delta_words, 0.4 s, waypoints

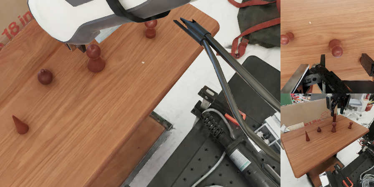R -84 679 412, 1 100 -2, -69 0 -72, 66. Camera 819, 0 92 40, 100 0 0

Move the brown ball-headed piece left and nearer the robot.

R left 7 down 13 away 15 tipaway 1 ccw 1 tipleft 1 close 1
